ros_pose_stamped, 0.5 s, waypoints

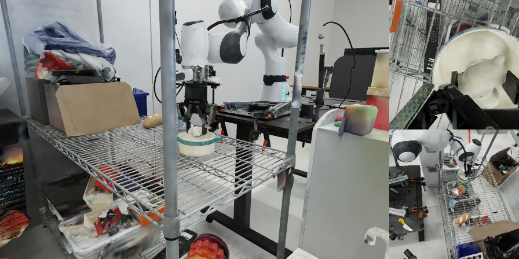R 722 183 71, -3 0 -100, -38 92 1, 53. Camera 1252 810 293, -62 -74 -25, -77 64 0
pose: {position: {x: 0.7220, y: 0.1832, z: 0.0712}, orientation: {x: 0.194, y: -0.981, z: -0.001, w: 0.015}}
gripper: {position: 0.0530}

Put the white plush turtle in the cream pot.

pose: {position: {x: 0.7287, y: 0.1848, z: 0.0369}, orientation: {x: 0.195, y: -0.981, z: -0.002, w: 0.001}}
gripper: {position: 0.0136}
